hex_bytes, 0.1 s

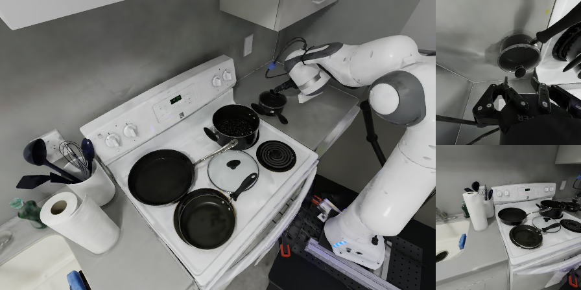R 319 680 937, -35 77 54, -84 -1 -54, 66. Camera 832, 0 77 64, 100 0 0

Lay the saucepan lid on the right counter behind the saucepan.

81B8198198008008003F9
